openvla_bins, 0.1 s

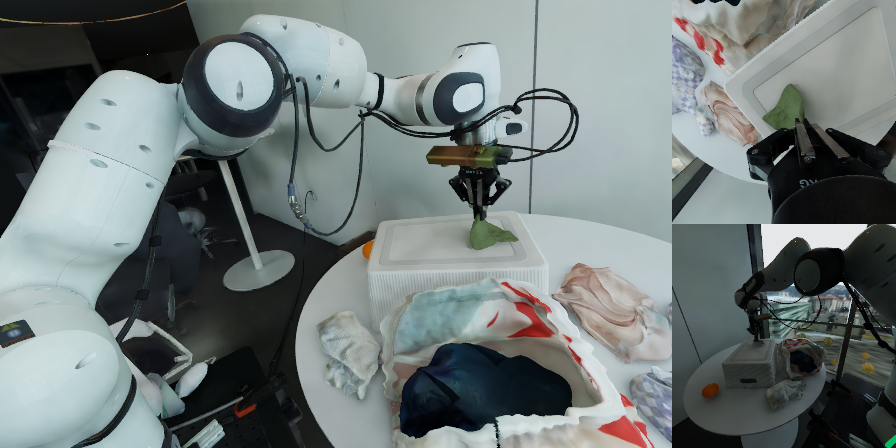R 327 -23 750, 21 89 40, -66 -17 73, 9. Camera 556, -20 -90 -40

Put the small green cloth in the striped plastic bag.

125 125 119 125 115 123 0
